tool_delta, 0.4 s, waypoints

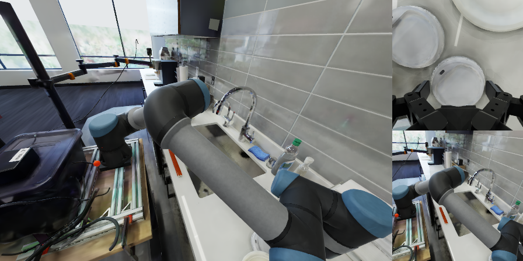R 356 543 126, 0 100 0, 82 0 57, 85. Camera 565, 3 56 83, 100 -5 0

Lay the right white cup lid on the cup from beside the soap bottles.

R500500506500500500501
